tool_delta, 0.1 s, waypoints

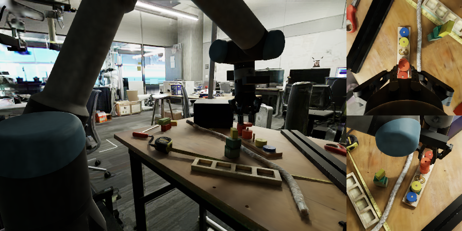R 280 167 668, 3 99 -17, -98 0 -21, 33. Camera 250, 0 21 98, 100 2 0

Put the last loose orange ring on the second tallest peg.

R501500504500500501468
